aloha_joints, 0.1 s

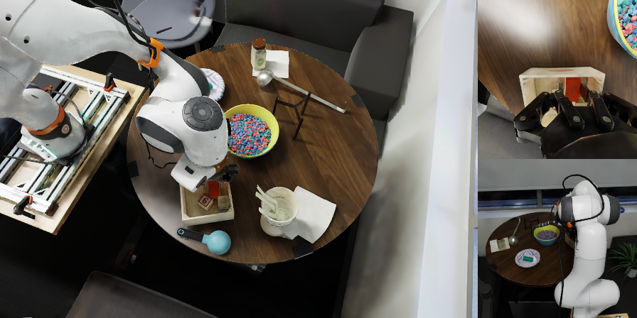R joints 1 11 -2 -121 0 131 60, 565 -17 39, -3 0 -100, 88 47 -3, 40. Camera 738 -277 817, -15 41 -90, 93 36 1
[0.011, 0.193, -0.043, -2.107, -0.001, 2.284, 1.041, 0.46]

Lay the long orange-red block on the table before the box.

[0.011, 0.183, -0.043, -2.143, -0.002, 2.336, 1.042, 0.00]
